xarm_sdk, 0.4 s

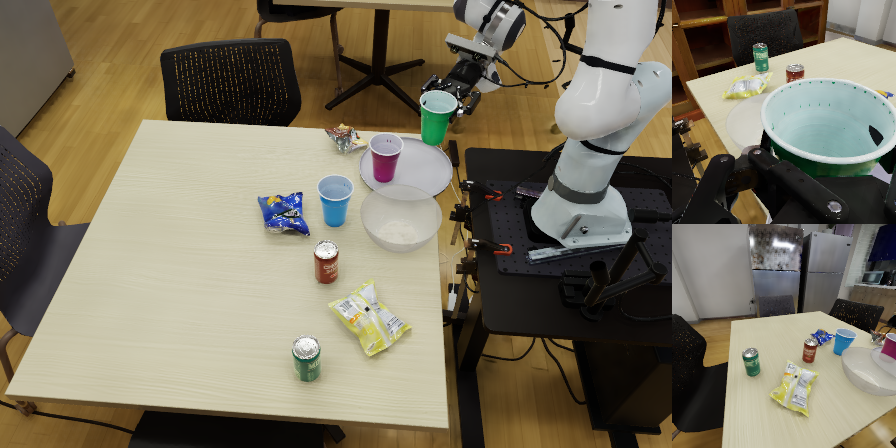R 306 -211 231, 52 80 -30, 84 -55 -3, 81. Camera 467 919 1077, 5 -66 -75, -100 -8 0
arm.set_servo_cartesian([305.9, -211.4, 231.4, -175.0, -72.5, 52.0])
arm.set_gripper_position(796)

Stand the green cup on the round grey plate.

arm.set_servo_cartesian([306.0, -206.6, 120.1, -180.4, -72.0, 57.1])
arm.set_gripper_position(803)
